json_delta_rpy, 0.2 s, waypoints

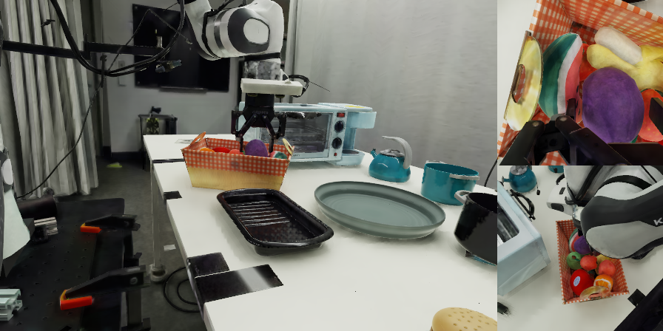R 516 188 94, -2 -1 -100, -97 23 2, 75. Camera 210 -481 248, 38 89 -26, 92 -38 5

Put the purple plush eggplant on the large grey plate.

{"arm": {"position": {"x": 0.3, "y": 2.3, "z": -2.3}, "rotation": {"roll": 0.5, "pitch": -0.9, "yaw": -0.6}, "grip": 0.39}}
